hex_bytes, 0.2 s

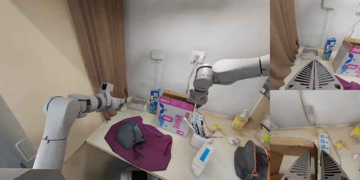R 389 431 598, 29 82 49, 87 -1 -49, 34. L -76 385 599, 41 45 79, 91 -12 -40, 0. Base. Camera 647, 0 46 89, 100 0 0

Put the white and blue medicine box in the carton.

7F080580B7FD7FE7EEB2A800800800800800800FFF800800800
